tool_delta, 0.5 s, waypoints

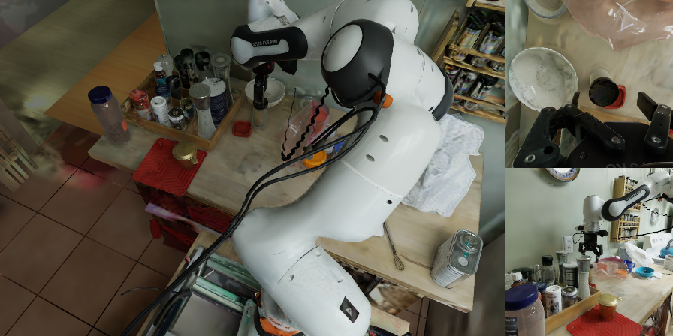R 29 749 817, 0 100 -1, -18 0 -98, 84. Camera 878, 0 81 58, 100 0 0

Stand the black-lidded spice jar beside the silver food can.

R497496548500499501499
